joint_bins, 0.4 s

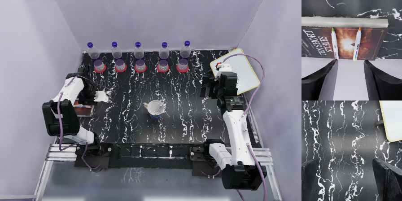R joints 1 51 53 -38 0 2, 276 -296 227, 81 2 -59, 2 -100 0, 90. L joints 9 85 60 -61 -4 99, 256 390 95, 7 7 -99, -100 2 -7, 43. Camera -214 -38 958, 49 5 -87, 6 -100 -3

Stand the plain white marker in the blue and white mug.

128 128 128 128 128 128 255 132 131 131 126 125 133 123
